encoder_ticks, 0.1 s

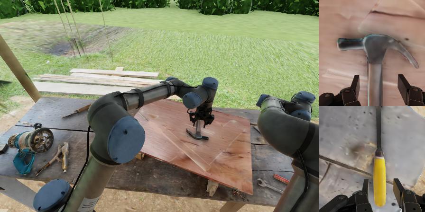R joints -115 -132 -69 -70 90 -55, 627 -737 87, 0 0 -100, 50 -86 0, 37. L joints -127 -129 -61 -80 90 144, 532 -249 162, 0 0 -100, 2 100 0, 56. Camera -113 -142 844, 74 16 -65, 22 -98 0
744,545,1268,1255,3077,1417,37,607,575,1356,1143,3072,3684,56

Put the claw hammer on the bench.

744,545,1268,1255,3077,1417,37,607,564,1341,1165,3072,3683,56
